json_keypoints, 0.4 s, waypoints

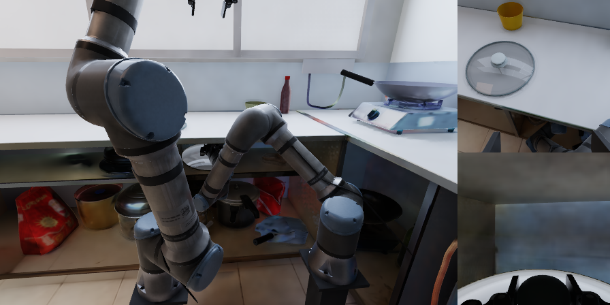R 671 112 521, 98 21 8, 21 -98 0, 50. L 208 110 1073, 62 17 -77, 26 -97 0, 88. Camera -554 122 935, 93 -9 -35, -10 -100 0
{"right": {"points": [553.8, 87.3, 511.1, 663.6, 146.1, 520.5, 678.0, 77.9, 520.6]}, "left": {"points": [134.1, 89.7, 1165.0, 222.3, 57.8, 1072.9, 194.5, 161.8, 1073.1]}}

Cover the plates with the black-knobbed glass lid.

{"right": {"points": [577.9, 92.0, 511.3, 692.1, 131.3, 516.5, 698.3, 102.1, 516.5]}, "left": {"points": [134.0, 89.5, 1164.5, 222.6, 58.5, 1072.4, 193.9, 162.2, 1072.7]}}
